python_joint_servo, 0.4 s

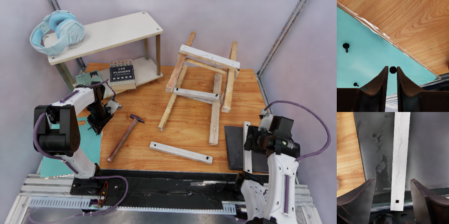R joints -20 40 40 -56 -6 -9, 163 -354 127, 56 -10 -82, -17 -99 0, 55. L joints 3 93 62 -60 0 38, 242 339 59, -3 0 -100, -58 -82 1, 8. Camera -173 15 846, 57 -1 -82, 3 -100 3
right.servo_j([-0.354, 0.693, 0.696, -0.980, -0.109, -0.156])
right.gripper.move(0.055)
left.servo_j([0.051, 1.631, 1.077, -1.040, -0.006, 0.669])
left.gripper.move(0.008)

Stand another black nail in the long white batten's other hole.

right.gripper.move(0.054)
left.servo_j([-0.133, 1.255, 0.897, -0.788, 0.360, 0.724])
left.gripper.move(0.000)
